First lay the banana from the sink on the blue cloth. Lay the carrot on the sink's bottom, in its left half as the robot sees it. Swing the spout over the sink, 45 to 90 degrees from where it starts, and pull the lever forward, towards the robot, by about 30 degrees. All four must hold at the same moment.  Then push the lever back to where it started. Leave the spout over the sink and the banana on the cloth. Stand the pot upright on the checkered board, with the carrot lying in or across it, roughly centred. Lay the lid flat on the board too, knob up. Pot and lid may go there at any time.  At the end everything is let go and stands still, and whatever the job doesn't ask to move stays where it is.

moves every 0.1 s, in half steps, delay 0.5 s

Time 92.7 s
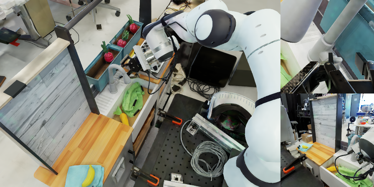C553 R472705440414547479456455578040e570593379

R492504504495496496500
R495504503497496497500
R497504500497496497500
R500504500497496497500
R501504498495496496500
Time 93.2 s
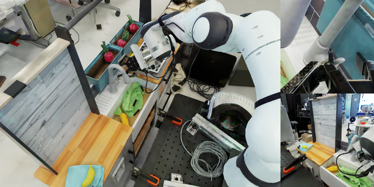C553 R470705441414547479456455578040e569595378

R503504500495496496500
R503504500495496496500
R501504498
hold
hold
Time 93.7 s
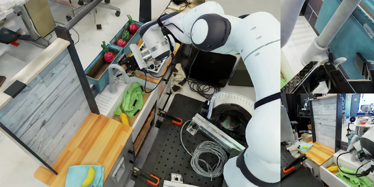C553 R469705442414547479456455578040e568596378

hold
hold
hold
hold
R500498500
